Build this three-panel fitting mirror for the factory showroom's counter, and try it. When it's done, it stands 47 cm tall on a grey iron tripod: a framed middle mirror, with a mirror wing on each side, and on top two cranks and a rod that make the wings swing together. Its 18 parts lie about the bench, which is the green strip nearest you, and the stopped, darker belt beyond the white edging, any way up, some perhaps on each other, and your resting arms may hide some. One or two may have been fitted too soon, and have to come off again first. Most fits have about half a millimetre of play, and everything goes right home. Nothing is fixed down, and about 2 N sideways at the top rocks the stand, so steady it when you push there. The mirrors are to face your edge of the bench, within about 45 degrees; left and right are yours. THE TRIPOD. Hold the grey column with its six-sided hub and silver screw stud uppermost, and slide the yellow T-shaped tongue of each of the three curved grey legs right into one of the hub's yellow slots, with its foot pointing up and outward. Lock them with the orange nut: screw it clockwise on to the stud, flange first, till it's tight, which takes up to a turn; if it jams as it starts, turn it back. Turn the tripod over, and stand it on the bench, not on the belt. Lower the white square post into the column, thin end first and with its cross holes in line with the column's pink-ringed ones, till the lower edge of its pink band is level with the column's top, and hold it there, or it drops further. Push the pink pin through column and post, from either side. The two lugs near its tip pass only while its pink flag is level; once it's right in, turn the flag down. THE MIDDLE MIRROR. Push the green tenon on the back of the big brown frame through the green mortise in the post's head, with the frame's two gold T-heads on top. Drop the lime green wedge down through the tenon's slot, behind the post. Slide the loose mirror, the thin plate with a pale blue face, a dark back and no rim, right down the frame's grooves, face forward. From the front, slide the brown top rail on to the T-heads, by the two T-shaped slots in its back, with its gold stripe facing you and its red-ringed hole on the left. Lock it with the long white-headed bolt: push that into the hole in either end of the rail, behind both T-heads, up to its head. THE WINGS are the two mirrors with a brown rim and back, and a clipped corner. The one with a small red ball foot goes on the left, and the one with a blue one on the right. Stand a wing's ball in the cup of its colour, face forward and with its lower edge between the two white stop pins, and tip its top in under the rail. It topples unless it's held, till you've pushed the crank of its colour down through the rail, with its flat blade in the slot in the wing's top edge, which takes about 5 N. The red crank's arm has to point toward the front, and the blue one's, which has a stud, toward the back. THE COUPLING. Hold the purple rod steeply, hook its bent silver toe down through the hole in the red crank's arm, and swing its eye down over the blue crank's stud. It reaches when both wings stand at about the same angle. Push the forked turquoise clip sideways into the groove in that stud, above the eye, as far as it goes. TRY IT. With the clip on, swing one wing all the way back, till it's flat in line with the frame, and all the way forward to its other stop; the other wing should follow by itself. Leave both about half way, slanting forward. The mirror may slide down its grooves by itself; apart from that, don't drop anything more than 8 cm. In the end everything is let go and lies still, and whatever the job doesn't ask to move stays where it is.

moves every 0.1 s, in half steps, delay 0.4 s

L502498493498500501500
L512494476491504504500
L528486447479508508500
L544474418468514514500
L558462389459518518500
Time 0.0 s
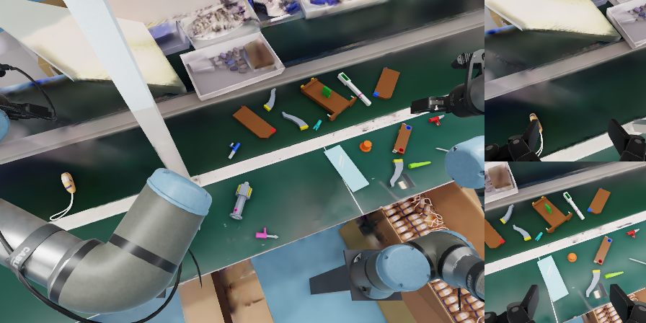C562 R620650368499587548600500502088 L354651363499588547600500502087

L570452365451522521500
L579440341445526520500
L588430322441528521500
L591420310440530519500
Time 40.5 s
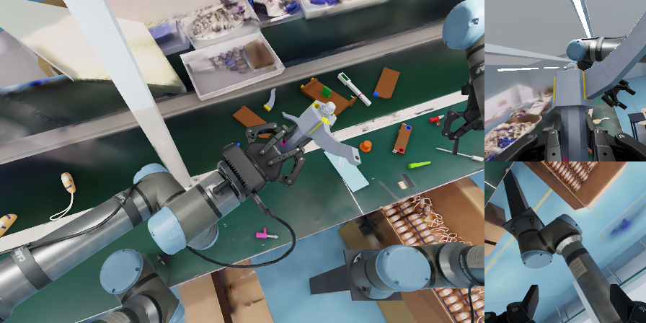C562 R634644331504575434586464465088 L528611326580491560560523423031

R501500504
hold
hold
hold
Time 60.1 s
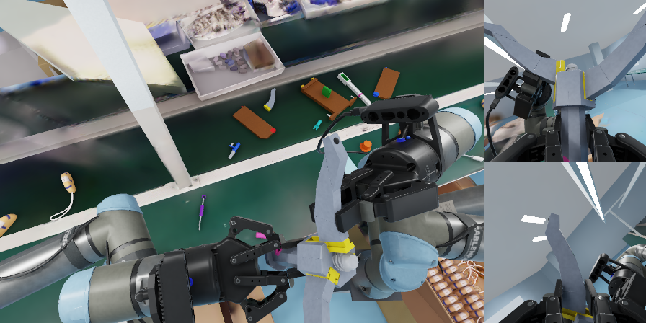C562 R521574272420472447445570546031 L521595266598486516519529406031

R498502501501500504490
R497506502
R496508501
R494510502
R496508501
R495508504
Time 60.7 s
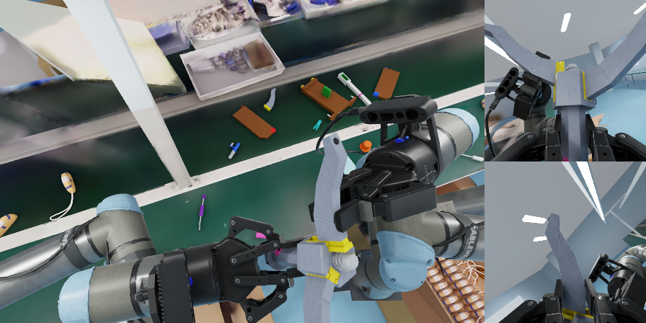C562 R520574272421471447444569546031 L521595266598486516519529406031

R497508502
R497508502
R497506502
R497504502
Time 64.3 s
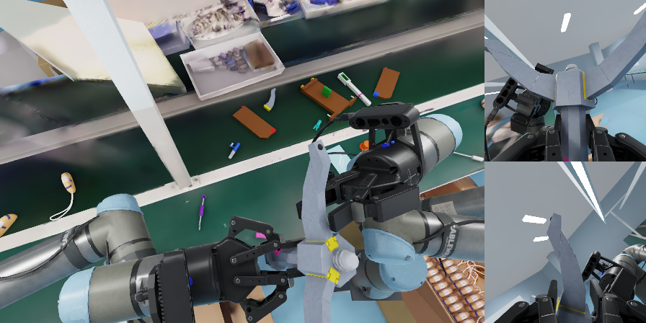C562 R519579274421470447444569546045 L521595266598486516519529406031

R505504504
R504502502
R505502504
R504502502
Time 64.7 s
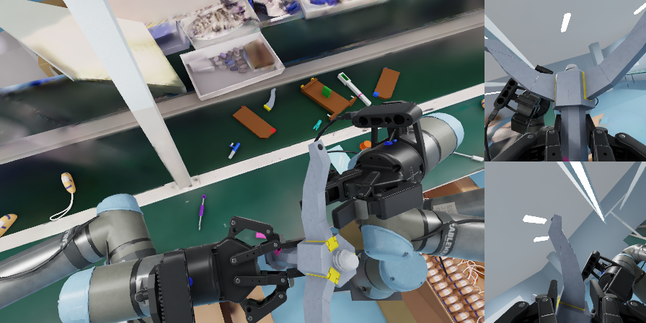C562 R520579275421470447444569546045 L521595266598486516519529406031

R505504504
R501504502
R502502503500500500540
R503502500500500500540
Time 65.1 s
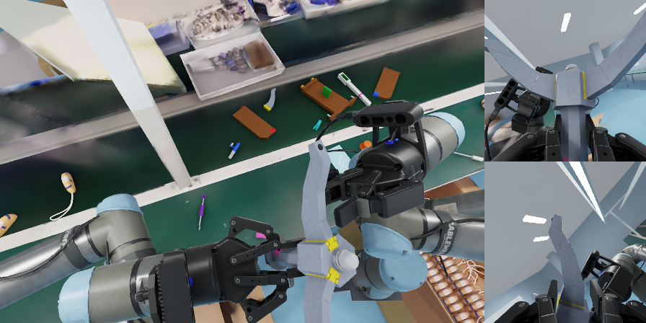C562 R521580275421470447444569546045 L521595266598486516519529406031

R504502502500500500540
R505502504500500500530
R504502502500500500516
hold
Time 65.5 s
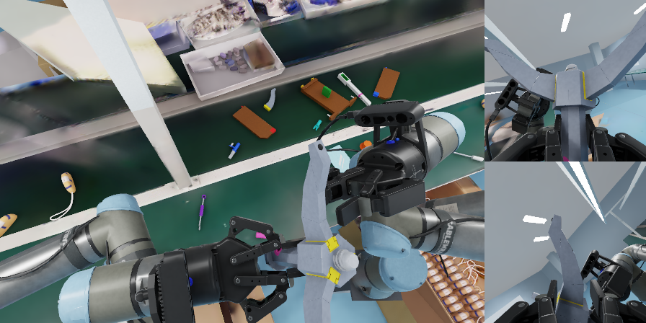C562 R522580276421470447444569546058 L521595266598486516519529406031

hold
hold
hold
R491504521495506494500
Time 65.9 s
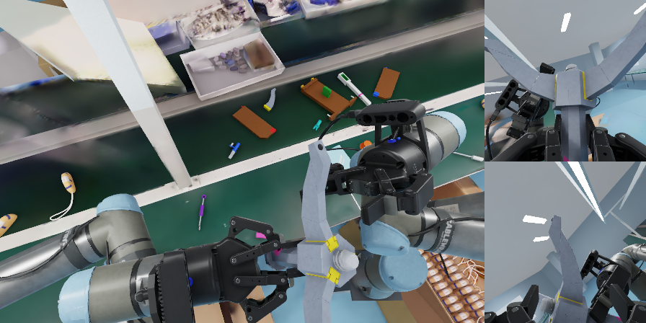C562 R522580276421470447444569546088 L521595266598486516519529406031

R473516574486522481500
R456534651471546464500
R458556724457566452500
R486576770446580450500
R528590786441586454500
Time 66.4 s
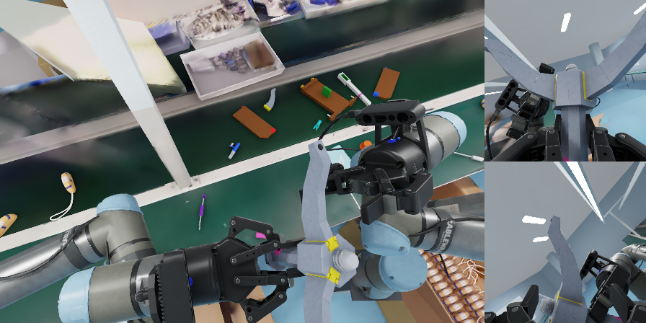C562 R521581280417472451448572546088 L521595266598486516519529406031

R564594765443582460500
R582586715450570469500
R567558637467546482500
R536528560485522493500
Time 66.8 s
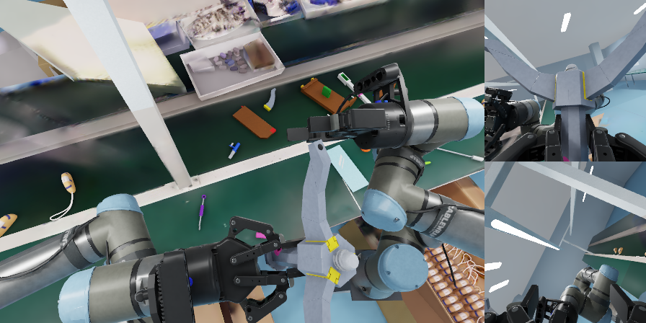C562 R517594324400493499493594534088 L521595266598486516519529406031

R511506515496506498500
hold
hold
hold
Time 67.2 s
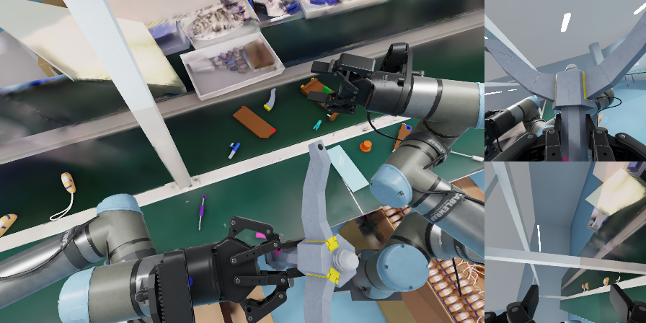C562 R529605353406511532514599509088 L521595266598486516519529406031

hold
R496502508497500500500
R484508529489504498500
R467522564475510493500
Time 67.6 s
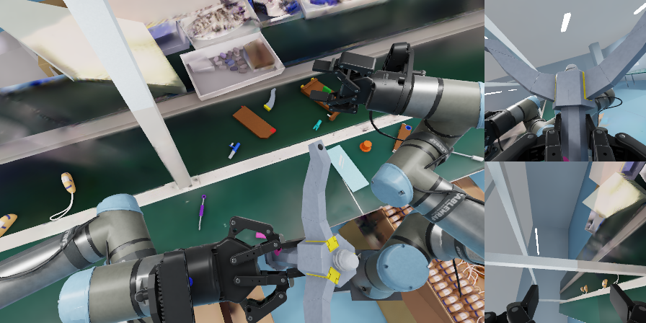C562 R529606353406511532514599509088 L521595266598486516519529406031

R451538600460516489500
R441558632447522484500
R435580659435530483500
R432606678427538481500
R435634693423544479500
R444660702419550477500
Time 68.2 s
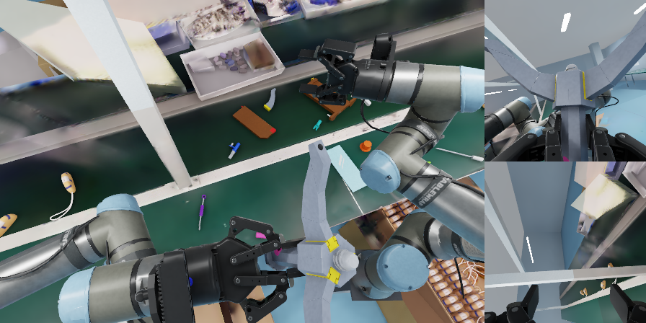C562 R521611369410523536520597486088 L521595266598486516519529406031

R458686704418558476500
R472710699420564474500
R489732689423568472500
R506744671427568471500
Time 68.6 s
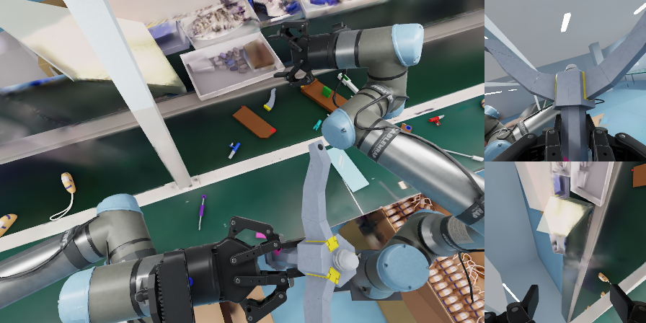C562 R510633402425552540521577439088 L521595266598486516519529406031

R525752653433570469500
R540752629439568468500
R553746607446566467500
R561732584454562467500
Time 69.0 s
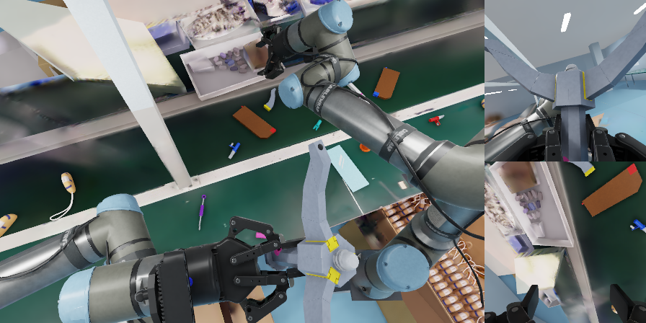C562 R506672436451581532497536407088 L521595266598486516519529406031

R563710563460556469500
R562682544467548472500
R556650529475538476500
R546612519483528480500
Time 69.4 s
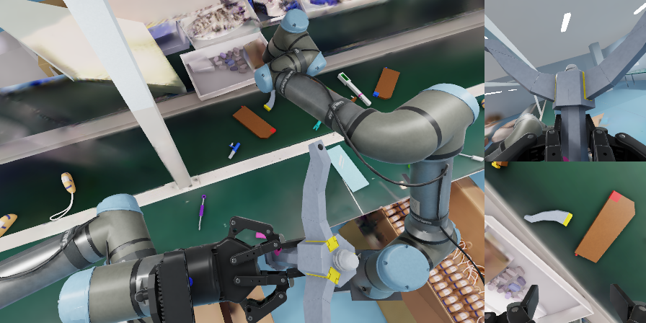C562 R515716457480597515462506408088 L521595266598486516519529406031

R530570510489516488500
R515532504494508495500
R506512501
R500504500
